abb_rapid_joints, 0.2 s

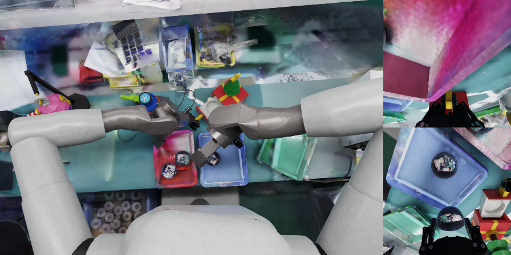R joints 115 20 -129 -120 29 46 53, 308 -115 122, 13 -21 -97, 79 62 -3, 61. L joints -80 33 108 -102 81 -41 -24, 395 18 38, 25 -33 -91, 79 61 0, 12. Camera 138 3 855, 27 4 -96, 1 -100 -4
T_ROB_R: MoveAbsJ [115.4,19.7,-129.1,-119.6,29.2,46.3,53.3], vmax, fine, tool0;
T_ROB_R: g_MoveTo 61.3;
T_ROB_L: MoveAbsJ [-79.7,33.3,107.6,-102.0,81.1,-41.2,-23.8], vmax, fine, tool0;
T_ROB_L: g_MoveTo 12.0;

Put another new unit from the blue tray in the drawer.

T_ROB_R: MoveAbsJ [118.1,19.6,-128.6,-119.8,28.3,43.7,55.2], vmax, fine, tool0;
T_ROB_R: g_MoveTo 20.2;
T_ROB_L: MoveAbsJ [-79.7,33.8,108.2,-102.2,80.8,-42.0,-23.8], vmax, fine, tool0;
T_ROB_L: g_MoveTo 0.0;
